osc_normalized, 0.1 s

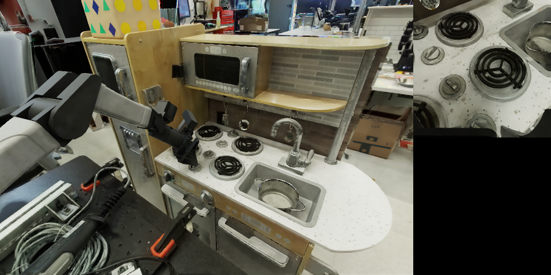R 597 98 108, 61 -43 -66, -56 -83 2, 56. Camera 194 -328 580, 63 55 -54, 64 -77 -4

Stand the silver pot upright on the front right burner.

[0.022, -0.085, 0.001, -0.006, -0.019, 0.074, -0.50]
